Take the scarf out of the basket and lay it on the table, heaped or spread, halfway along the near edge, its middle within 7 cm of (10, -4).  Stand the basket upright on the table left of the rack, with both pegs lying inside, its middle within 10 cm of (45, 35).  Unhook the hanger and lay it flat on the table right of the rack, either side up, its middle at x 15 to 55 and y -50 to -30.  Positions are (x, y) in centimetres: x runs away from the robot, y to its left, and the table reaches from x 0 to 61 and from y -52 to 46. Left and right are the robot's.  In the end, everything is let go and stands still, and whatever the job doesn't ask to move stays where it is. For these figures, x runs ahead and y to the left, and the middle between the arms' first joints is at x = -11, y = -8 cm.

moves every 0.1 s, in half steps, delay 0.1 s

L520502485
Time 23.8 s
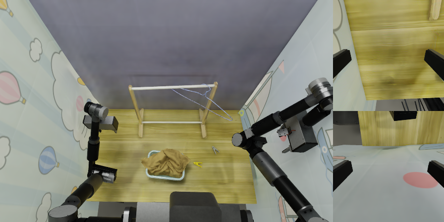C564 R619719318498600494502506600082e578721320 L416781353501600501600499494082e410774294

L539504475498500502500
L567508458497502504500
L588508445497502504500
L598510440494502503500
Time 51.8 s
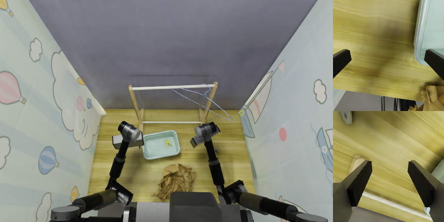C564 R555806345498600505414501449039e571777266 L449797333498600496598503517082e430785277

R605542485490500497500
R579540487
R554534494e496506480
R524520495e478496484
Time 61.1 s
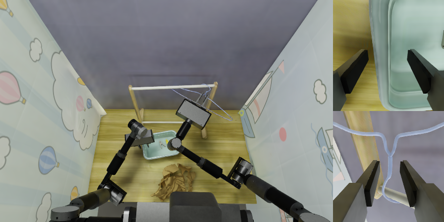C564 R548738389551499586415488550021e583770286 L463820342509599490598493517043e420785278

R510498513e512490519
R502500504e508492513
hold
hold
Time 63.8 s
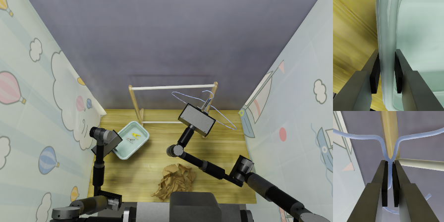C564 R551729373554503584417486554004e583770286 L421809331511599497566495575012e416789265

R523558405476526549498 L464502533500432498490e530492517
R527568404474530553498 L477512543500438500490
R529570406474530551498e456500465 L490520548500442500490
R536576417472530552498e480502480 L498534530500468500490
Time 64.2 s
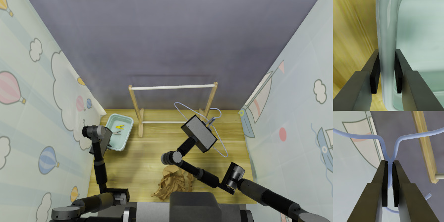C564 R557744349563543565441471576004e573771277 L413812340511599504516494599012e425788267

R544576430474530551498 L502546514500494498490
R549578442474530551498 L500542502e479510478
R552582447472530552498e508516481 L498532498e475510479
R559588455472532554498e523520489 L496516498
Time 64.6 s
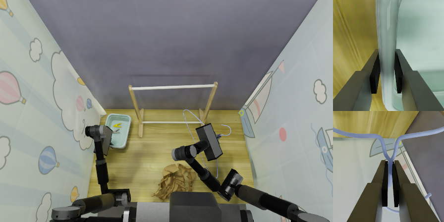C564 R567761335550577539473471592004e570773270 L413820342512599505512494599012e426789265

R568586464474532551498 L500504498
R570590461472532552498
R568592462472534552498e520522480
R565590470474534551498e517516492 Le479502496
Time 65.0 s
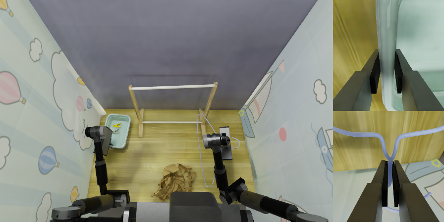C564 R579778328525596515502484599004e571777267 L413820342512599505512494599012e424789264

R562586482474532549498 Le477504495
R561594491485544530498
R565600502497556506498
R557604509498556500498e480506464
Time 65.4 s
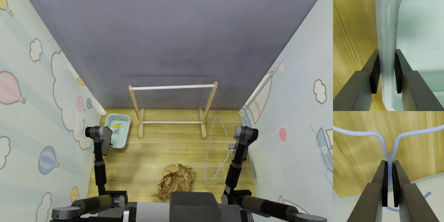C564 R594798326499600499534501594004e573779264 L413820343512599505513493599012e422790264

R552604518498558500498e477498479
R534596512498540502498
R519590506498518500498
R510572499498508500498 Le483502496
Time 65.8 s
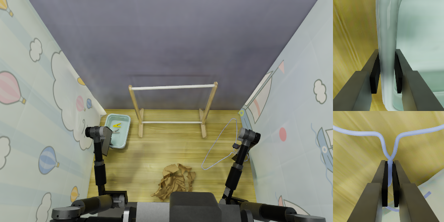C564 R603819330498600500564501577004e570780258 L413820343512599505512493599012e422790264

R502554496 Le483502496
R500540498
R500530498
R502516498
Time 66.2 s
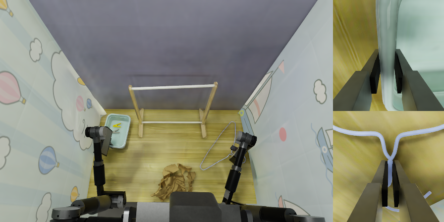C564 R603830330498600499566502575004e570782254 L413820343512599505512493599012e420790264

R502504498
hold
hold
hold
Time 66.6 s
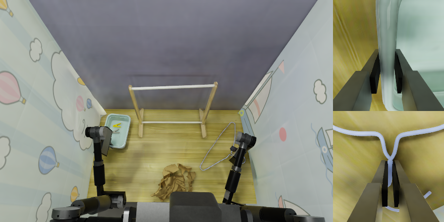C564 R603832330497600499566502575004e571782254 L413820343512599505512493599012e420790263

hold
R500500500500500500528 L500498500500500500531
R500498500500500500528 L500498500500500500531
R498476500500500500507 L498490500500500500512
R496456500 L498482500
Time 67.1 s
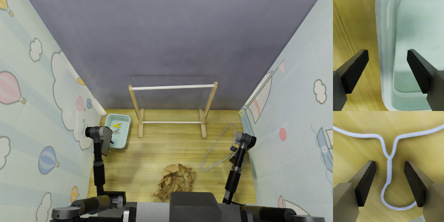C564 R603830329497600498566503575031e570781255 L413820342512599504512494599042e420790264

R487436510 L496472498
R476420515 L496462498
R476430517 L502444504
R482446514 L507430509
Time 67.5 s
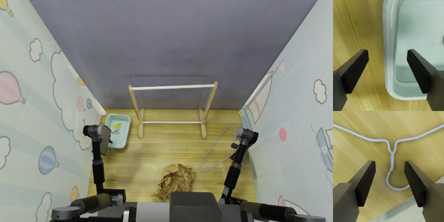C564 R600816331498600499566502575031e569779260 L412812341512599504512495599042e420788268

R491472507 L509442511
R498494504e516508502 L510458513
Re518510498 L507478507
L502492504
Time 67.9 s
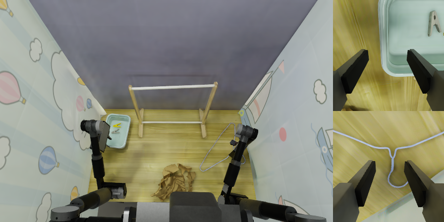C564 R598812333497600499566502575031e569778262 L414802344512599505512494599042e420786275

hold
hold
hold
hold
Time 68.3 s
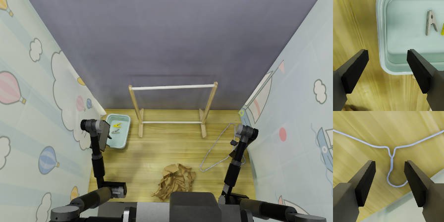C564 R599812333497600499566502575031e569778262 L414802344512599505512494599042e421785275

hold
hold
hold
hold
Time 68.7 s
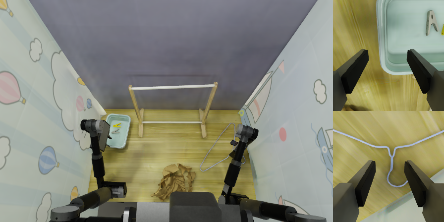C564 R599812333497600499566502575031e569778262 L414802344512599505512494599042e421785275

hold
hold
hold
hold
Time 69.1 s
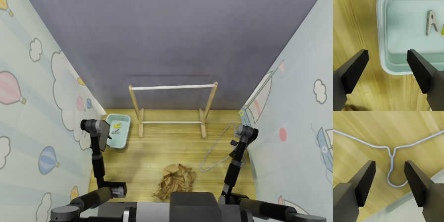C564 R599812333497600499566502575031e569778262 L414802344512599505512494599042e421785275

done
